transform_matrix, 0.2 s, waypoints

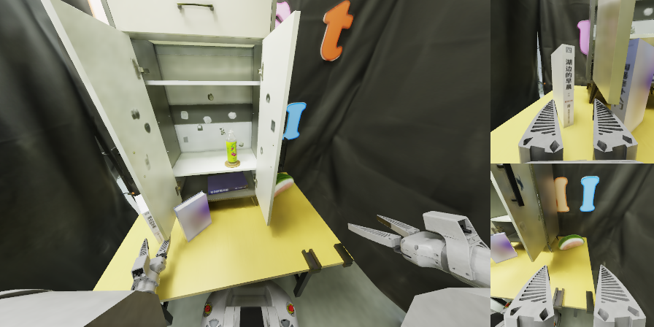R 194 -400 343, 84 22 -49, 25 -97 1, 119. L 287 456 106, 94 33 -8, 33 -94 3, 93. Base. Camera -115 24 765, 86 0 -51, 0 -100 0
right matrix: 0.473 0.254 0.844 0.194 0.130 -0.967 0.219 -0.400 0.872 0.006 -0.490 0.343; gripper: 0.119
left matrix: 0.066 0.332 0.941 0.287 0.050 -0.943 0.329 0.456 0.997 0.026 -0.079 0.106; gripper: 0.093
base: 0.000 0.000 0.000

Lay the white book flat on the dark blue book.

right matrix: 0.473 0.253 0.844 0.194 0.130 -0.967 0.217 -0.400 0.872 0.007 -0.490 0.343
left matrix: 0.066 0.319 0.945 0.306 0.047 -0.947 0.317 0.468 0.997 0.024 -0.078 0.108; gripper: 0.094
